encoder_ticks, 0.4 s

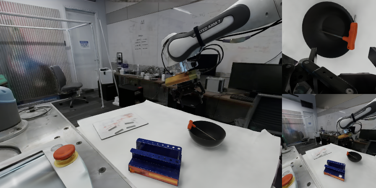R joints -8 37 9 -77 -15 93 70, 627 -63 189, -36 -15 -92, 84 38 -39, 88. Camera 320 533 458, 72 -62 -31, -66 -75 -2
1957,2473,2147,1173,1874,3108,2845,88

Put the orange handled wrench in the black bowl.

1957,2480,2147,1183,1875,3105,2844,88
